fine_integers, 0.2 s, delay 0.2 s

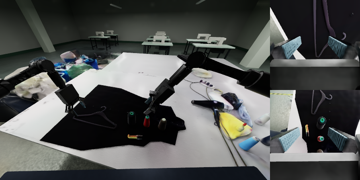R 486 -75 252, 8 49 -87, 98 -18 -1, 77. L 557 388 149, -6 -19 -98, 96 -29 0, 75. Base. Camera 104 -3 667, 81 -1 -59, -2 -100 0
48592,-7505,25169,-21076,-17608,-5575,7700,55669,38830,14913,24196,17904,-2489,7450,0,0,0

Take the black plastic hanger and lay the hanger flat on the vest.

done
